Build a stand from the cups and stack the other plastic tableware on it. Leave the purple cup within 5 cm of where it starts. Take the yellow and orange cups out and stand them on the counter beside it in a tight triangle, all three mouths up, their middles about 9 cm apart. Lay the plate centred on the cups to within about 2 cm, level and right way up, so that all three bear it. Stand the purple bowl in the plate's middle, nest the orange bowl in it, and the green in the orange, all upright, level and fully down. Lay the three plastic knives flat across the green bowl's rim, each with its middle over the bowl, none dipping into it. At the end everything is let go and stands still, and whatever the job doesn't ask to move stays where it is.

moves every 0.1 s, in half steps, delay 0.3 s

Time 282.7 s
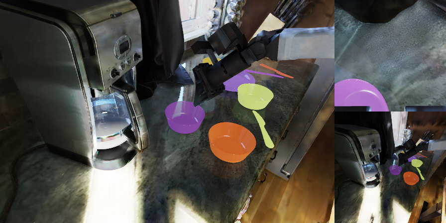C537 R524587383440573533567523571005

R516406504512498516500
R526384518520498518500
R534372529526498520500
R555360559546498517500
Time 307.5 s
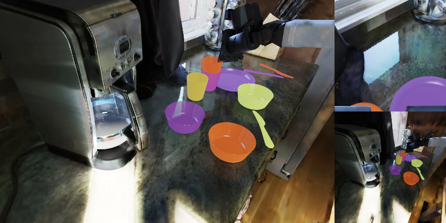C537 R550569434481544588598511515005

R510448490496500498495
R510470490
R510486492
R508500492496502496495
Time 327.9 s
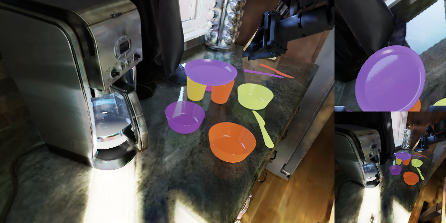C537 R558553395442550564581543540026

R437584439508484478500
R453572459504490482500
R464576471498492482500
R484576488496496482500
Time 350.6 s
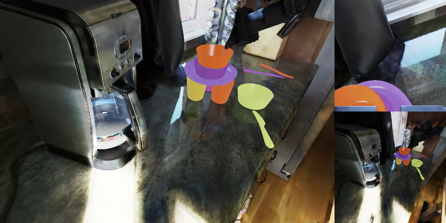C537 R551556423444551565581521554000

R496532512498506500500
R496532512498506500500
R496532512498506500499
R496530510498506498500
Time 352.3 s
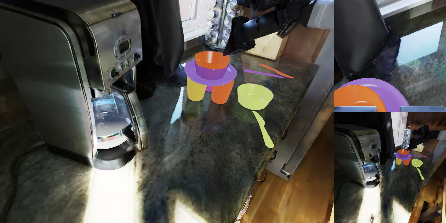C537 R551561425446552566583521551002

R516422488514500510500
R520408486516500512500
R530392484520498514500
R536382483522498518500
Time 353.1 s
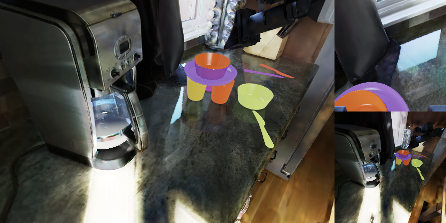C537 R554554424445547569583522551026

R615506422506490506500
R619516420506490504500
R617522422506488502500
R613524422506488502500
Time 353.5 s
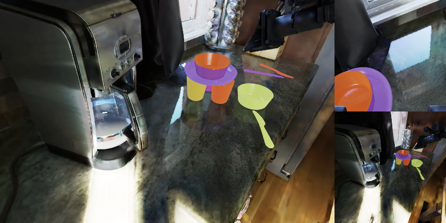C537 R568554417446546571584523549026

R597516432506488502500
R583514443506490502500
R557514461502492500500
R542524471498494498500
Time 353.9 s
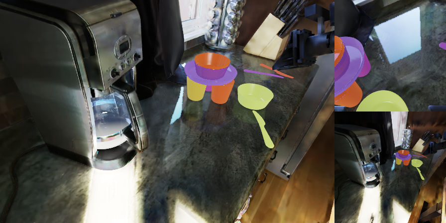C537 R590564405448550569585525546026

R520512480500492500500
R508500482502490500500
R500484486506490502500
R496478488506490502500
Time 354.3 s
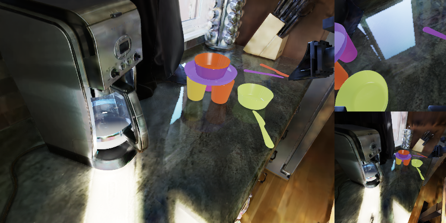C537 R603572399451553569587526543026

R498478488506492502500
R498478488506492502500
R500480490506494502500
R500484492504496500500
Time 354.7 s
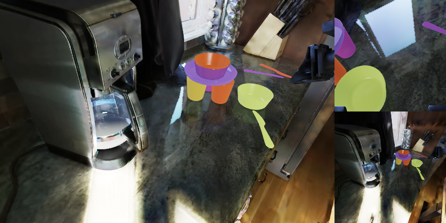C537 R604573399450554567586526543026

R500494494
R500502496
R500504496
R500504496
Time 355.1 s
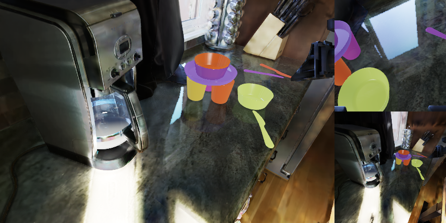C537 R604570398447551568585525547026

R500504498
hold
hold
hold
hold
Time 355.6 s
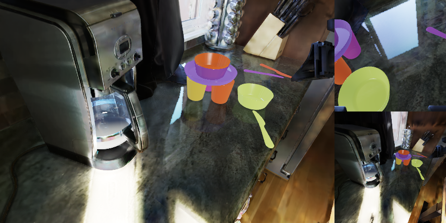C537 R604571397447552568585525547026

hold
R486490526508502502500
R473480550514502504500
R457496581516504506500
R442510605518506506500
R440524603516506506500
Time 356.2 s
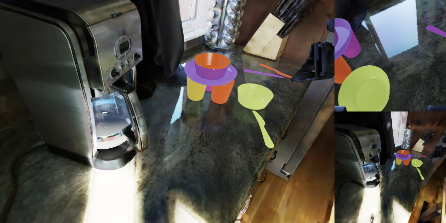C537 R604571397447552567585525547026

R446528593514508506500
R457528571512508506500
R467528555510506504500
R479526536506506504500
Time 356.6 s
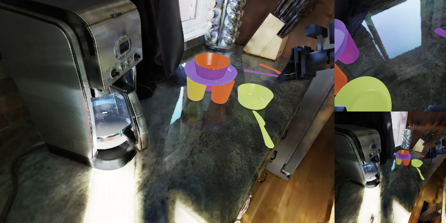C537 R597577406446552566584525549026

R486530524502506502500
R490520518502506502500
R492514516502506502500
R494512514504506502500
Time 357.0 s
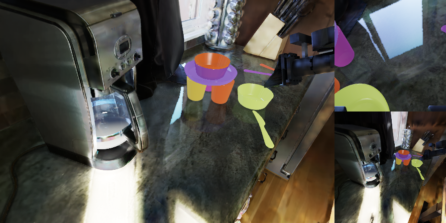C537 R592585411446553565584526548026

R494512514504504502500
R494512514
R494514512
R496514508
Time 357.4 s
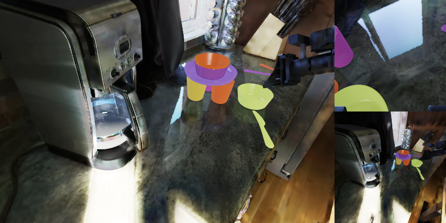C537 R591585412446553566584526548026

R498512504
R500508502
hold
hold
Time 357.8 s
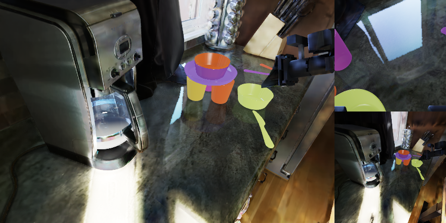C537 R590586413446551567584526548026

hold
hold
hold
hold
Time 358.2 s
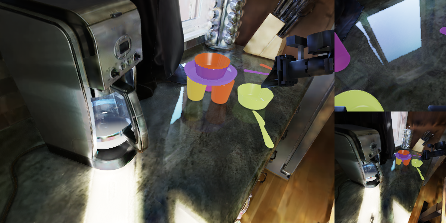C537 R590587414447551568584526547026

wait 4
R502502498498500500474
R502502498498500500474
R502502498498500498487
hold
hold
hold
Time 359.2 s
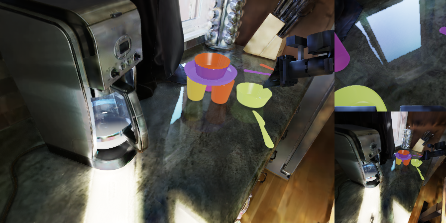C537 R590587414447551568585526547000

R500460496502500500499
R502418496506500502499
R502406492504500502499
R502398492504500502499
R500406498506500502499
R498426502
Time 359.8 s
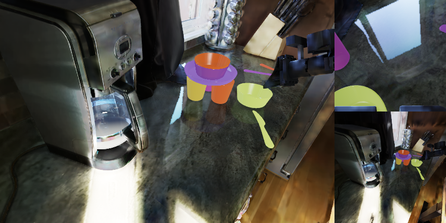C537 R591586413448553567585526546000

R498444502
R500454500
R498452502508500502499
R496450506510500504499
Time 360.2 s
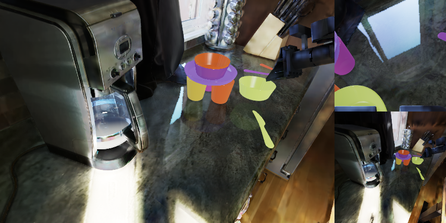C537 R591579413448554566585526546000

R496448508510500504499
R496446508512500504499
R496450508512500504500
R498464502508500504499
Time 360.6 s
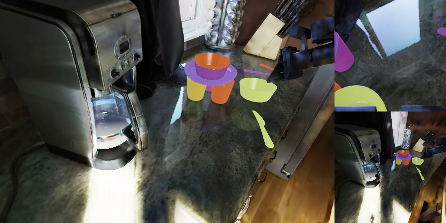C537 R591580412449556565585526545000

R500478500
R500490500
hold
hold
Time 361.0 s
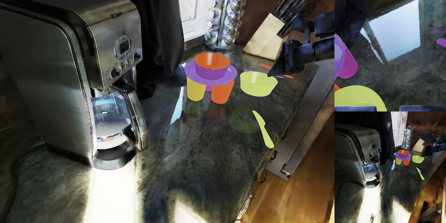C537 R591574414448552567585525546000

hold
R500450486504500502499
R498400474508500502499
R495384464502502500500
R491392460494504496499
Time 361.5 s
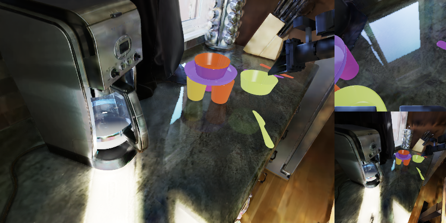C537 R591574413448552568585525546000

R482430470486504494500
R476470482478506490500
R462490497478506490499
R450498511482508490500
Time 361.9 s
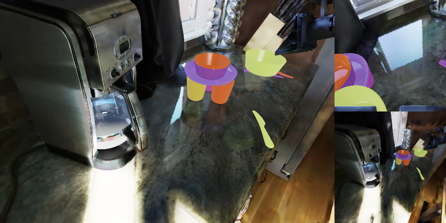C537 R588551410446546570584524549000

R434506521486508494499
R424504527492508496500
R409520546494508496500
R397536564494508496499
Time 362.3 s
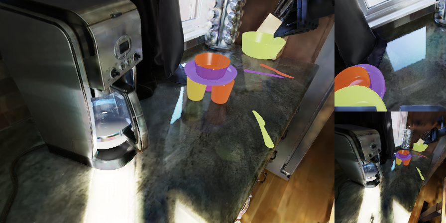C537 R580539409446547570584524549000

R393556576496506496499
R397570580496506496499
R421588569496504498499
R437592561
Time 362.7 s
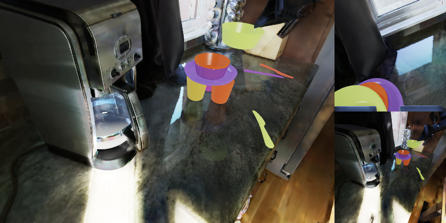C537 R564535414445544571583524549000

R463578541502502502500
R474568528
R484590520496502496499
R492594514492502494500
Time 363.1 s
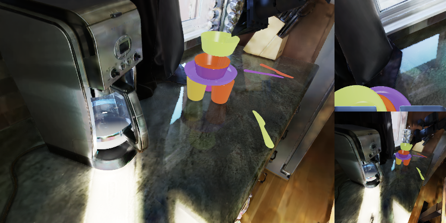C537 R553544421446547570584524549000

R492562516
R490546516
R492534516
R492532516
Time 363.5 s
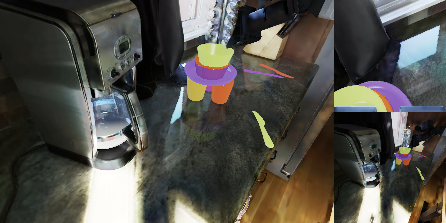C537 R552554422447551568585524548000

R492532514
R492534514
R494532512
R496528510
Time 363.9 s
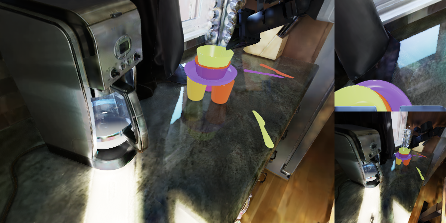C537 R552555422447550568585524548000

R496522508
R498518506
R500514504
R500508500
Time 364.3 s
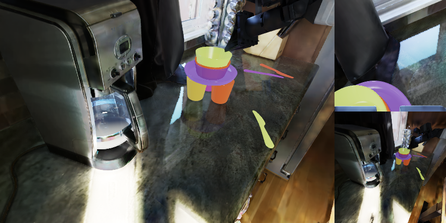C537 R551557423447550569585524548000

hold
hold
hold
R504482498502500500525
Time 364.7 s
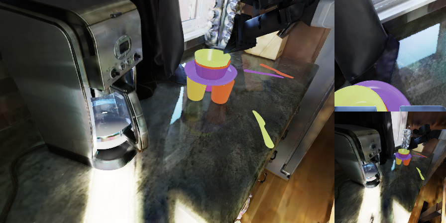C537 R551559424448550569585524547000

R508464494506500504525
R512452492508500506521
R516438490510500506500
R520428488512500508500
R526416488514500510500
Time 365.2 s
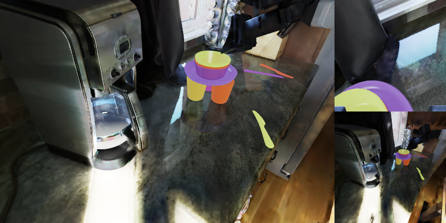C537 R551559424448550569585524547026

R536402489518498512500
R544392495522496514500
R564412505524486510518
R576438513524476504518
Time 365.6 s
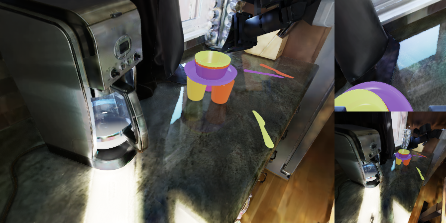C537 R551557424447549569585524548026

R592478520524464496508
R598506526526454492500
R607540530522448488500
R609560536520444486500
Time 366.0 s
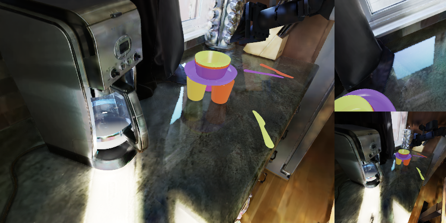C537 R561551427445542572583523550045

R609542538524442488500
R607538542526442488500
R607550538522442488500
R607548534520442488500
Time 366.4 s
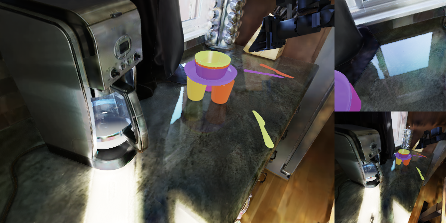C537 R582561436437543564576516563044

R601536530518446490500
R596528524516450492500
R584522521514458494500
R574520515510466496500
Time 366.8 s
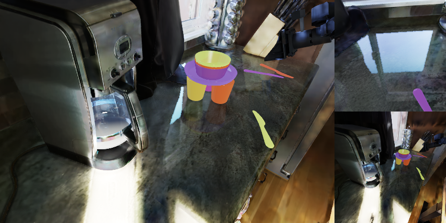C537 R603573446428543554563507578044

R558518507504476500500
R548514503500484502500
R532512495496488502500
R522512492496492504500
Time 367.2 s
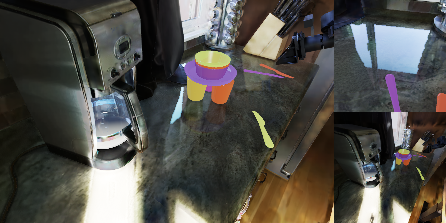C537 R620580455423543547552498586044

R510502486496492504500
R502494484498492504500
R500490486498492504500
R500488488498494504500
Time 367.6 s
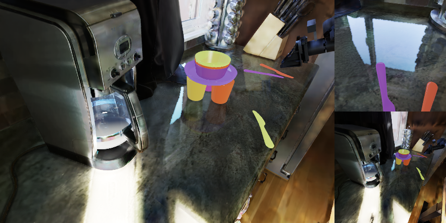C537 R626584458423544546550498587044

R500484488500494504500
R500484488500494504500
R502484490500496504500
R502488494
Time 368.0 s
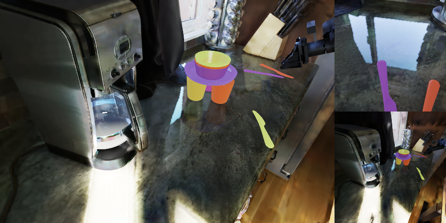C537 R626585457422545544549499587044

R502496496
hold
hold
hold
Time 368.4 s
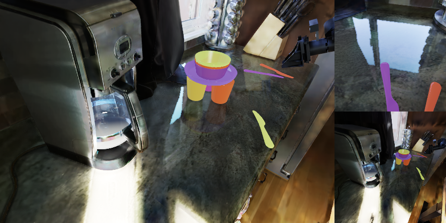C537 R626583456421543543547499588044

hold
R503474532508520496500
R505448564514538494500
R521456586512568492500
R538456597510590490500
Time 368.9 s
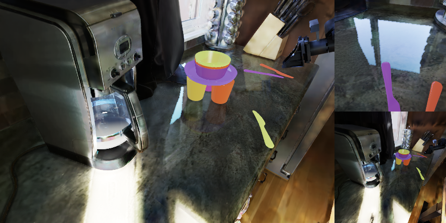C537 R626583456420543542547500588044

R536478595506594490500
R536490599506590490500
R513504572504558492500
R493524548498528496500
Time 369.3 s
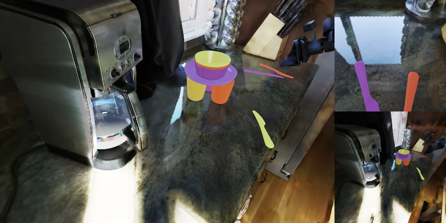C537 R630586465437549560569500572044

R491536534498512498500
R494544522496508500500
R498556504490508500500
R500560500488508500500
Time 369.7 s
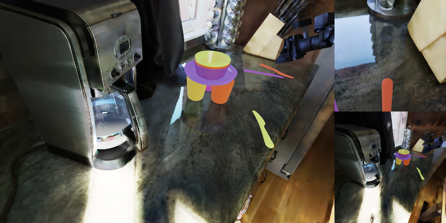C537 R631586473454550573584496555044

R500548500490508498500
R500542500492508498500
R500532500492506498500
R500526500494506500500
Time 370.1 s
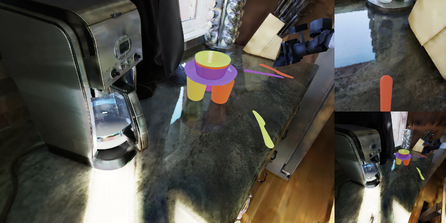C537 R631592475454552572584498554044

R498524500494506500500
R500520500494506500500
R500518500496506498500
R498514500
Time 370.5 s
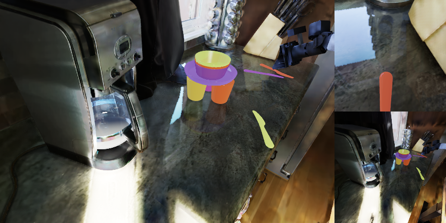C537 R631595475455553571584499554044

R496510498
R494506498
R494506498
hold
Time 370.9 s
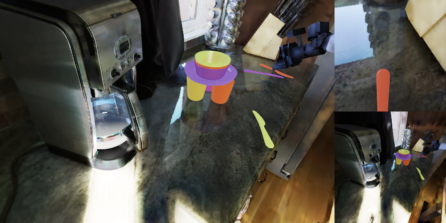C537 R632596475457555572585499552044

hold
hold
hold
R502500500500500500460
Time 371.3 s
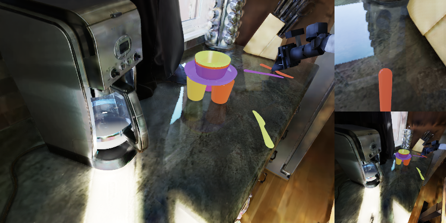C537 R631597475457556571586499552044

R502500500500500500460
R502500500500500500470
R502500498500500500486
R502500498500500500487
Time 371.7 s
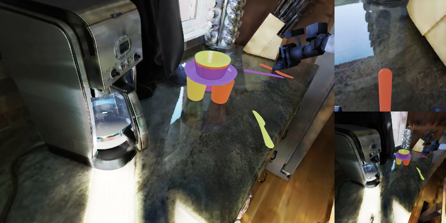C537 R631597475457555572586499552022

R502500498500500500487
R502446498508500500490
R500392500518500500490
R500396496518500500490
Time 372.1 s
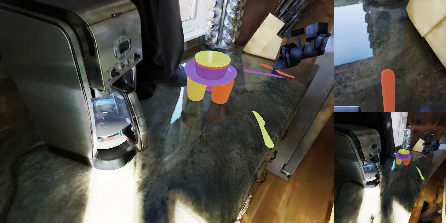C537 R631597475457555572586499552014

R502402494518500500490
R502410496516500500490
R500420502514500500490
R500426506514500500490
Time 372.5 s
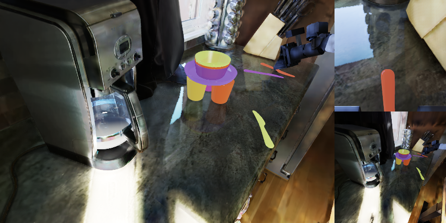C537 R631596475457554572586499552014

R502426506514500500490
R502428506514500500490
R502428506514500500490
R500428506514500500490
R500432506514500500490
R502446506510500500490
